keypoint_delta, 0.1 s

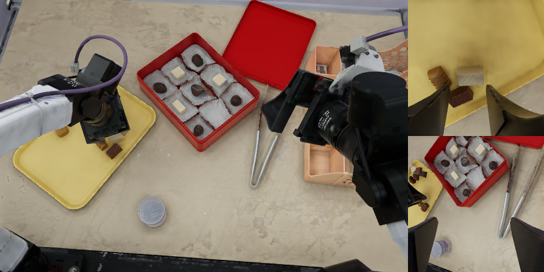R 154 545 274, -28 56 78, 90 43 2, 87. L -210 767 327, -7 95 31, 94 -4 34, 46. Camera 808, 1 92 39, 100 -1 0

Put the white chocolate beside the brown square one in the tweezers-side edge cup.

R500500500 L501497503496498503505498505
